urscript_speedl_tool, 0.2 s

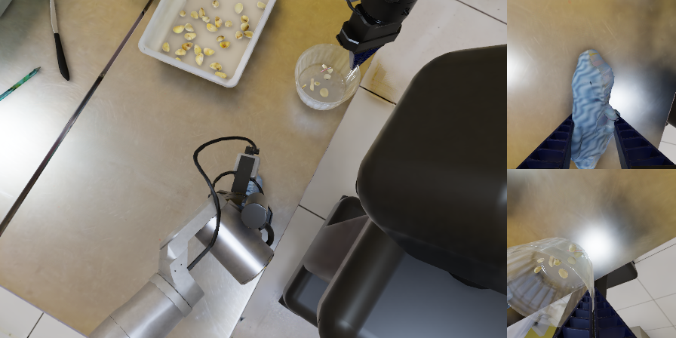R 208 770 373, -15 97 -17, 91 20 37, 5. L -20 833 93, 7 95 32, 97 0 -23, 45. Camera 850, 0 98 19, 100 0 0

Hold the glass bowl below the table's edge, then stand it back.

speedl(in_tool([0.034, -0.031, 0.012, 0.00, 0.00, 0.00]), a=5) # right
rq_move(255) # right
speedl(in_tool([0.000, 0.000, 0.000, 0.00, 0.00, 0.00]), a=5) # left
rq_move(149) # left
